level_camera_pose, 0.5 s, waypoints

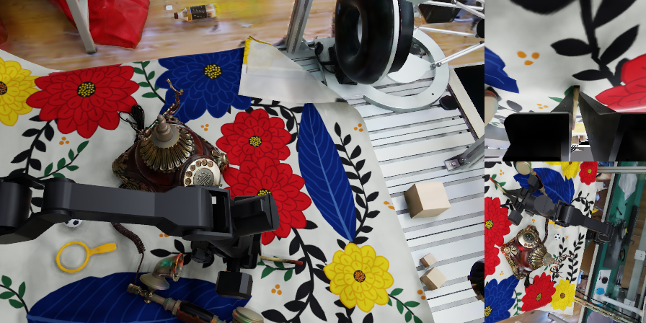R 78 796 185, 47 88 -10, 17 2 99, 5. Camera 810, 6 90 44, 100 -6 0
R520699296547588490517502599005

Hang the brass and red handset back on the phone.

R515688295546588491527495596046
